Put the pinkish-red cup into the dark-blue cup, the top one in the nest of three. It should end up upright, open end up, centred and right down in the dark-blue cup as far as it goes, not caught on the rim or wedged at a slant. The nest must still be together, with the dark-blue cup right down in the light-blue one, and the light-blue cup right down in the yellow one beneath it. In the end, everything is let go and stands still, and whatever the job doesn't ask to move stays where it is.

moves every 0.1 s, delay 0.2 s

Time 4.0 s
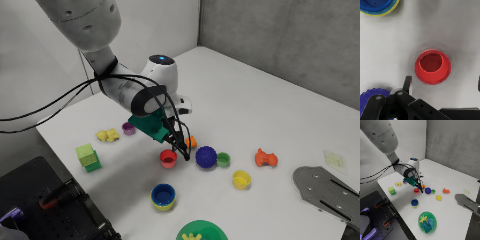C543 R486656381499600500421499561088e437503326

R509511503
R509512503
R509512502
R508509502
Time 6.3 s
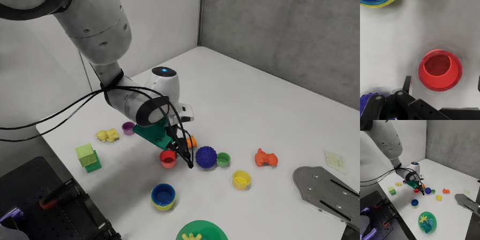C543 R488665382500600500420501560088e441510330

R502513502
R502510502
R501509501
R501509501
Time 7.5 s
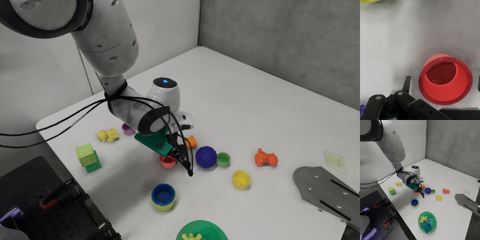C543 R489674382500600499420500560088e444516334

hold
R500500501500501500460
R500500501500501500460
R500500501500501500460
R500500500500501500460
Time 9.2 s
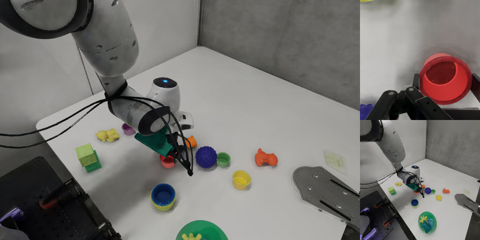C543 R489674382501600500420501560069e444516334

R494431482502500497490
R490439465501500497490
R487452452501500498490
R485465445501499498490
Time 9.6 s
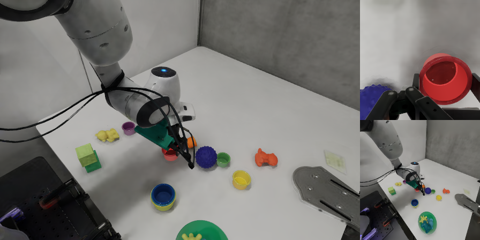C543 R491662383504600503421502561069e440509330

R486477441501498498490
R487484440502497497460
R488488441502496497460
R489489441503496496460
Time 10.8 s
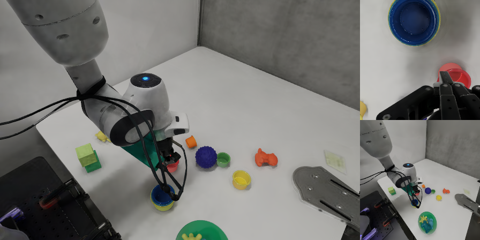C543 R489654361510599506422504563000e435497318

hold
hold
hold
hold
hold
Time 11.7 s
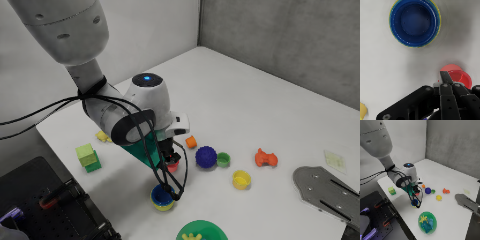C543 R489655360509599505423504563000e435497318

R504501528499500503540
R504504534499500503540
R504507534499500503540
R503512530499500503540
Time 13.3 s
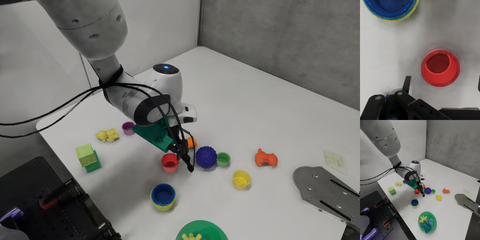C543 R490660375500600499422501563089e439505327

R500504503
R500503502
R500503502
R500502501
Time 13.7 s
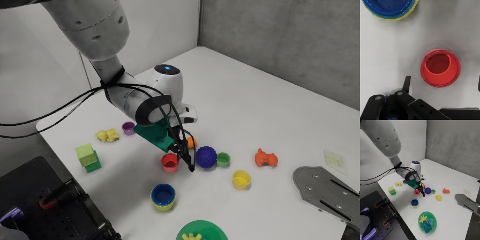C543 R490661376500600498422501563089e439506327

hold
hold
hold
hold
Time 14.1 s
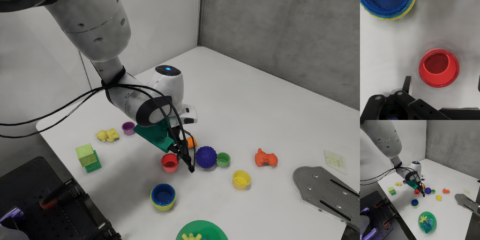C543 R490661376499600499423500563089e440506327

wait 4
R500505499
R501511499
R501520500
R502525500
R503524502
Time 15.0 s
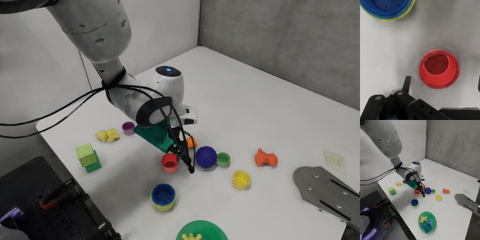C543 R490662376498600499423500563089e441507327

R504523502
R504519503
R505516503
R505512503
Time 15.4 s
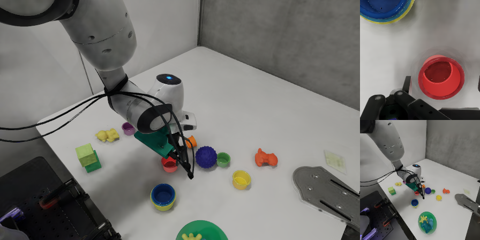C543 R489669376498600498423500563089e443511330

R504511503
R504511502
R504510502
R504510502
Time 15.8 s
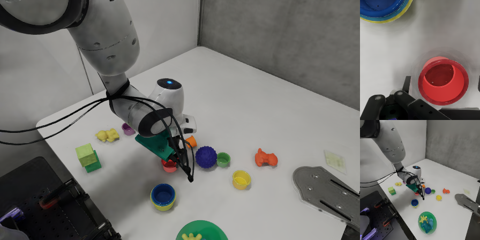C543 R490672376498600498423500563089e444514331

R504509502
R504506502
R504504502
R504502502
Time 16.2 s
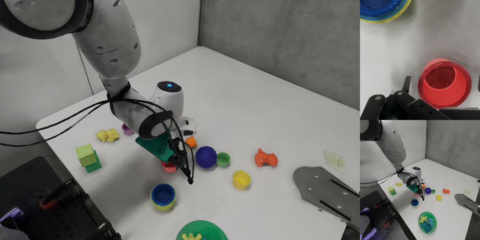C543 R490674376498600498423500563089e445515332

R504502502
R503502502
R502502501
R502502500
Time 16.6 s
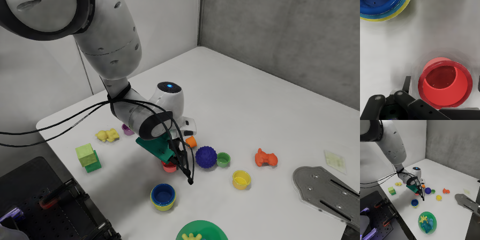C543 R490675376498600498423500563089e445516332

hold
hold
hold
hold
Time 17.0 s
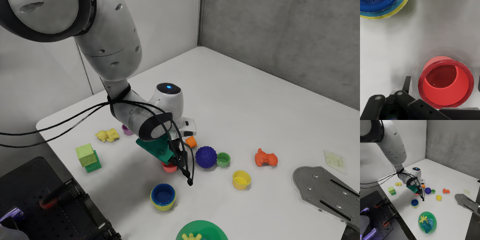C543 R490675376499600499423500563089e446516332

R500499499500500500460
R500499499500500500460
R500499499500500500460
R500499499500500500460
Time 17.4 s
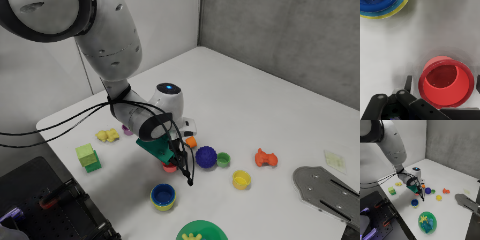C543 R490675376499600499423500563080e446516332

R500499499500500500460
R500499499500500500460
R500499499500500500460
hold
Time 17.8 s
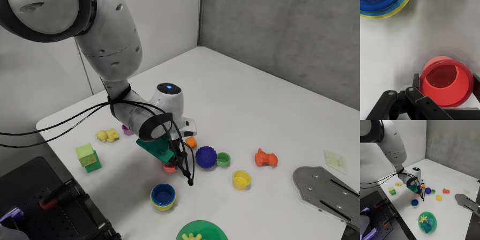C543 R491675376499600499422500563069e446516332

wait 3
R499493500
R499487500
R499474500500500499490
R498462499501500498490
R496448492501500497490
R493438485501500497490
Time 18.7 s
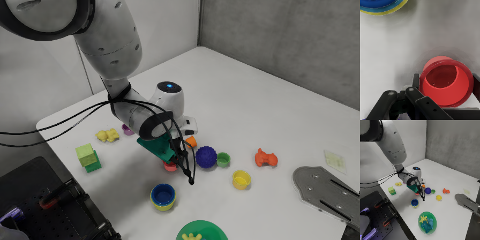C543 R492673377500600500423500563069e445515331

R489445471501500497490
R486455458501500497490
R484468454
R484480449501499497490
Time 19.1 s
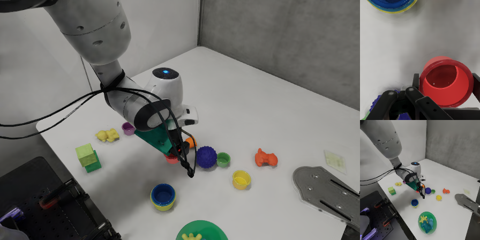C543 R493660375504600503423501563069e440505326

R485487448501499497490
R486492451502499496490
R486493451502499496490
R488492454502499496490
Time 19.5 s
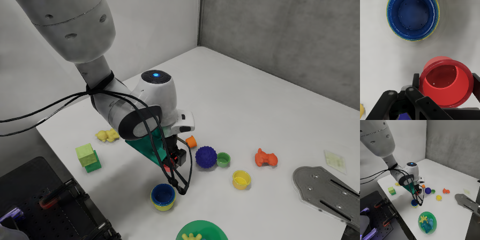C543 R491655363506600504423502564069e437498319

R489492464502499496490
R491493469502499497490
R491494475501499497490
R492495478
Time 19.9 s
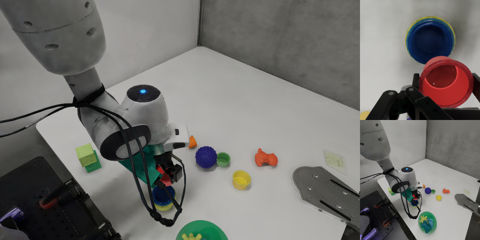C543 R488655349510599506423504564069e437496313

R493498483
R494500486
R496501489
R497501491
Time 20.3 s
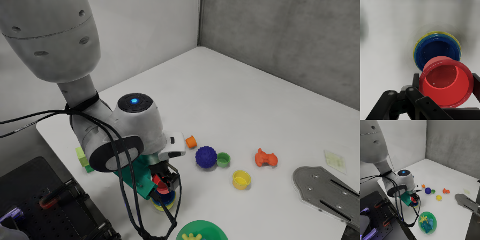C543 R487655343512599507423505564069e437495311

R498503494
R498505496
R499506497
R499508498
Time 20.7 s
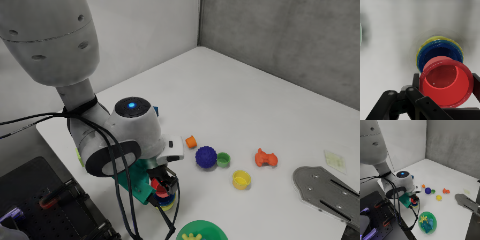C543 R486656341512599507423505564069e438495311

R499508498
R500507499
R500505499
R501504500
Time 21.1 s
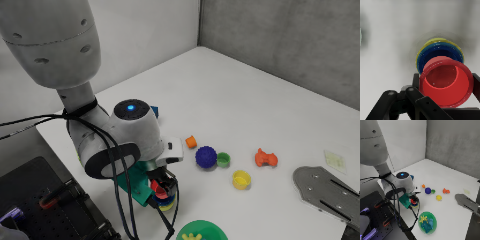C543 R486657340512599507423505564069e438496311

R501503500
R501502500
R501502500
R501502500
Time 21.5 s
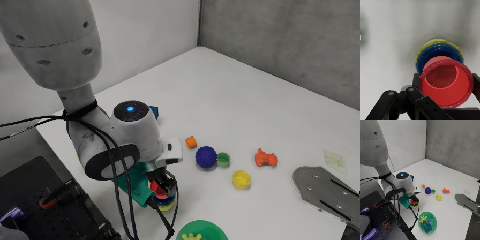C543 R485658340512599507423505563069e439496311

hold
hold
hold
hold
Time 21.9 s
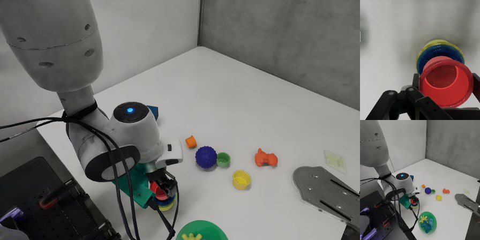C543 R485658340512599507422505563069e439497311

hold
hold
hold
hold
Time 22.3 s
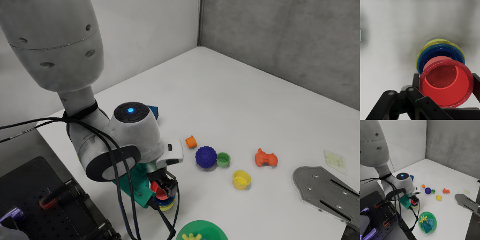C543 R486658340512599507422505563069e440497312

R500502501
R501504501
R501506501
R500507501
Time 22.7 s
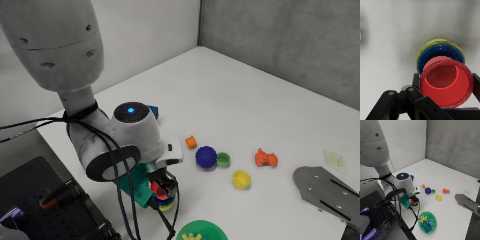C543 R486658340512599507423505563069e440497312

R500508500
R499507500
R498507499
R498506499
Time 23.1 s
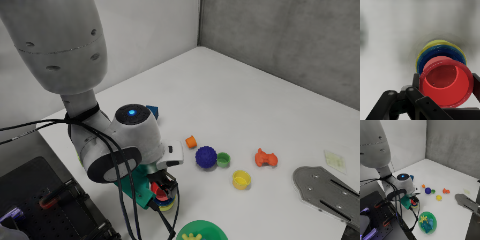C543 R486660340512599507423505563069e441498312

R498506499
R499506499
R499506500499500502490
R500506500498500504490
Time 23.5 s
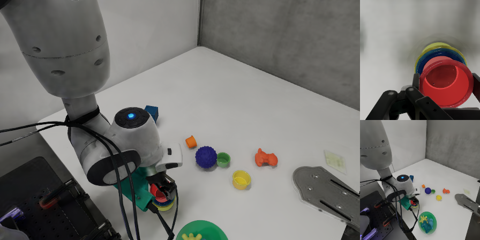C543 R485662340512599507423505563069e442499313

R501507501497500506490
R501508501496500508490
R501509502495500508490
R500509503495500509490
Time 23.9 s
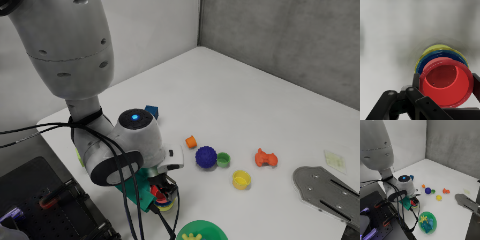C543 R485664339509599505423504563069e444501314

R499509503496500508490
R498509503497500507490
R497508503498500505490
R496507502499500504490
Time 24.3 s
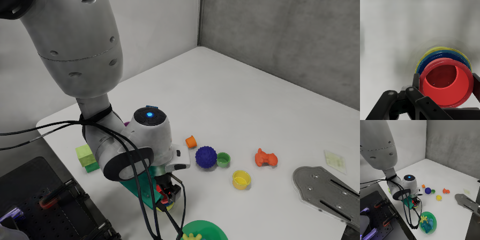C543 R486666339503600501423502563069e445502314

R496504503
R496502503
R496500503
R496500502
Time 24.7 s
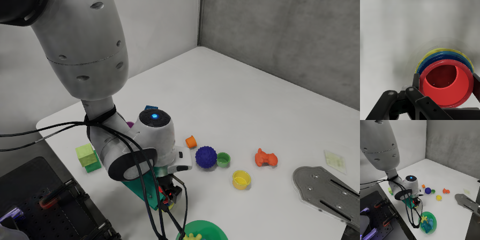C543 R487668339501600500423501563069e446503315

R496500502
R497500502
R497500501
R497500501
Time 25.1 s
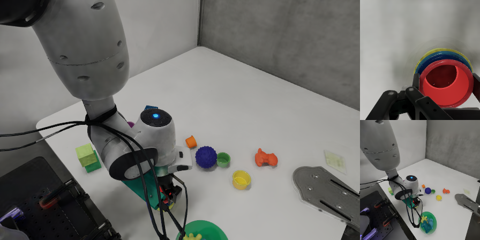C543 R486668340500600500423500563069e447504314

R498500500
R498500500
hold
hold
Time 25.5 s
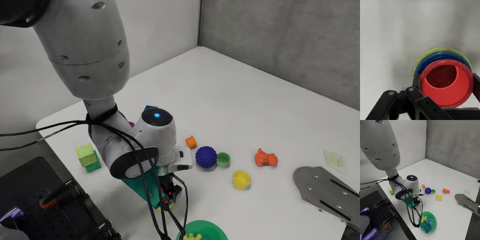C543 R486668340499600500423500563069e447504314

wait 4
R499499499500500500520
R499499499500500500520
R499499499500500500520
R500499500500500499512
hold
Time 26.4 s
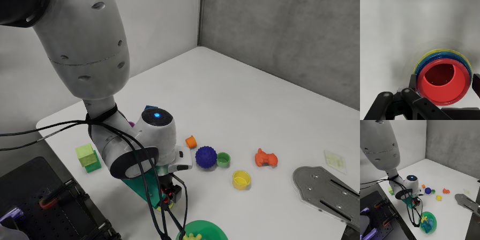C543 R485669340499600499423499563076e447504314

hold
R502499500
R502499500
R502499500
R502499500
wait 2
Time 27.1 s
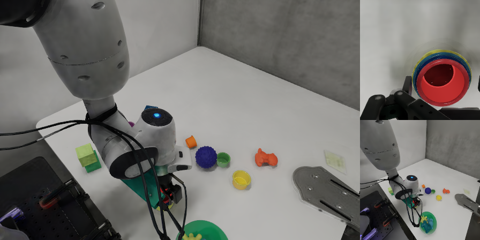C543 R485669340499600499423499564089e447504314

R501494499
R500489499
R500477500
R499466499
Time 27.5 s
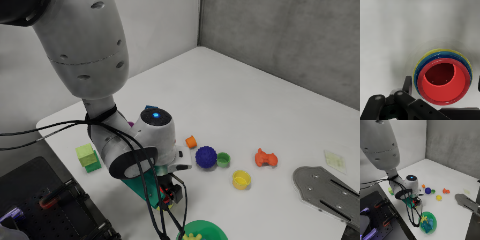C543 R486668340499600499423500563089e446503314

R498455499
R497447498
R495447498
R494450498
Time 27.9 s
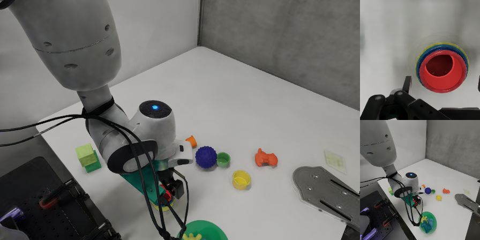C543 R487661340501600500423501563089e442499312

R493465498
R492479497
R493490497
R494496497
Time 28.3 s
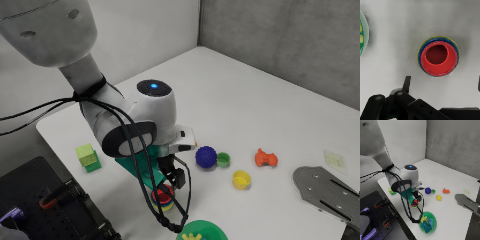C543 R487649341501600500423501563089e433491306

R495498498
R497497499
R498497499
R500497499
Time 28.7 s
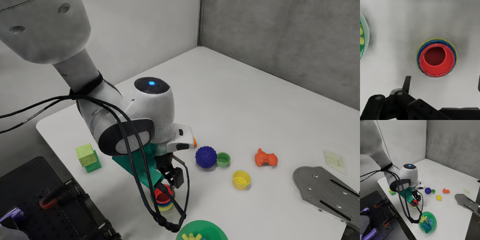C543 R486648340501600500423501563089e431490305

R501498499
R502499499
hold
hold
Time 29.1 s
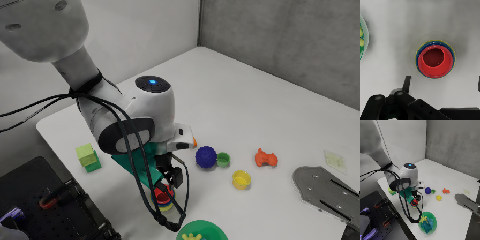C543 R485647340499600499423500563089e431489305

hold
hold
hold
hold
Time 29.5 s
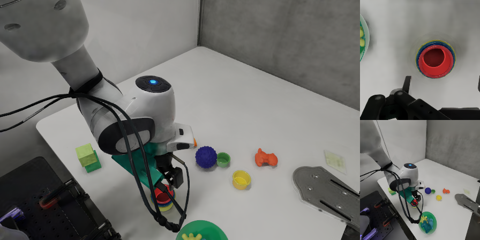C543 R486647340499600499423500563089e431489304

hold
hold
hold
hold
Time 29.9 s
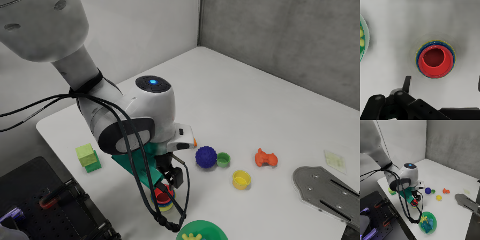C543 R486647340499600499423500563089e431489304

hold
hold
hold
hold
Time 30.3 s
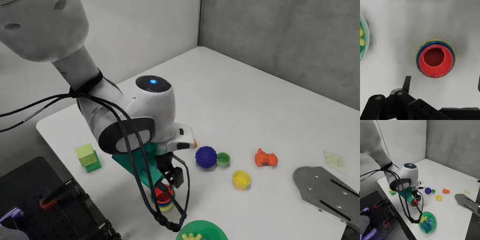C543 R486647340500600499423500563089e431489304

done
